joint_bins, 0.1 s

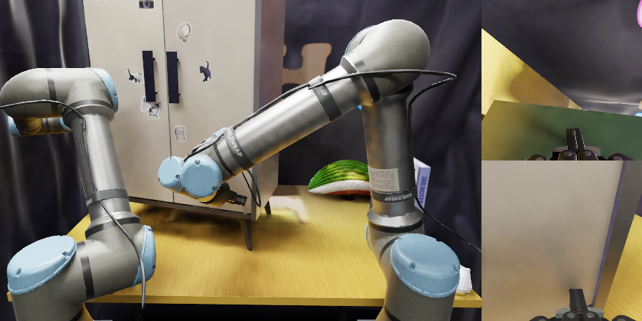R joints -7 -102 -110 -96 42 137, 374 -15 181, 69 -52 -50, -60 -80 0, 0. L joints -59 -130 -69 -83 23 12, 814 401 254, 42 -82 -38, 17 -33 93, 1. Camera -558 -3 582, 96 -1 -28, -1 -100 1

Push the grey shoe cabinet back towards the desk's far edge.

128 128 128 128 128 128 1 129 129 127 127 128 130 0
